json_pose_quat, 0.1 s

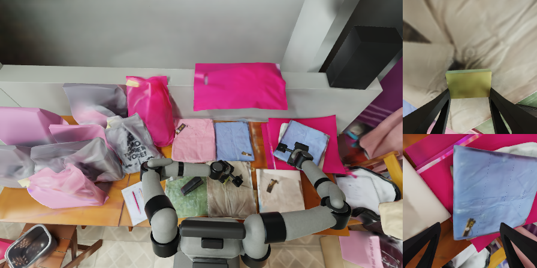R 460 -449 152, 39 -18 -90, 82 -37 43, 79. L 348 -63 78, 1 0 -100, -79 62 -1, 49. Camera -100 22 1246, 52 3 -85, 5 -100 -1
{"right": {"position": [0.460, -0.449, 0.152], "rotation": [0.185, 0.821, 0.528, 0.117], "gripper": 0.079}, "left": {"position": [0.348, -0.063, 0.078], "rotation": [0.004, -0.436, 0.900, -0.003], "gripper": 0.049}}

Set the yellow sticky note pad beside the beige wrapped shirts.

{"right": {"gripper": 0.080}, "left": {"position": [0.345, -0.064, 0.069], "rotation": [0.002, -0.429, 0.903, -0.003], "gripper": 0.008}}
